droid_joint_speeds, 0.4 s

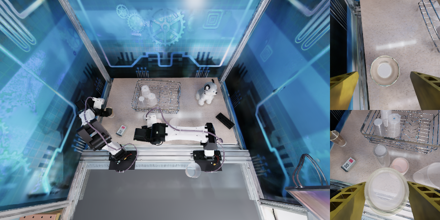R joints 86 106 105 -72 40 69, 133 85 231, 65 18 -74, 22 -97 -6, 63. L joints 42 87 57 -30 32 42, 325 474 122, 66 -12 -74, -18 -98 0, 92. Camera -170 -1 953, 51 0 -86, 0 -100 0

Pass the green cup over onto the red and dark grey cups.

[0.00, 0.01, 0.02, -0.02, -0.02, -0.01, 0.76, 0.00, 0.00, 0.00, 0.00, 0.00, 0.00, 0.01]
